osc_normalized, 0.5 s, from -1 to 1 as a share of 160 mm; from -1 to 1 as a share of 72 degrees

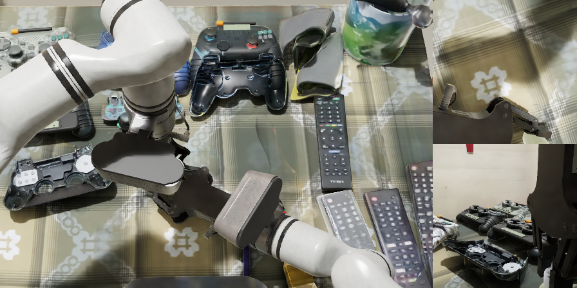R 360 47 28, 53 77 -35, 82 -57 0, 26. L 363 50 76, 0 0 -100, 34 94 0, 18. Camera 12 6 873, 43 -4 -90, -3 -100 3

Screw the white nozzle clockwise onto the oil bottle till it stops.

[0.000, 0.002, 0.004, 0.000, 0.000, 0.000, 1.00, -0.001, 0.000, 0.001, 0.002, 0.000, 0.001, 0.08]
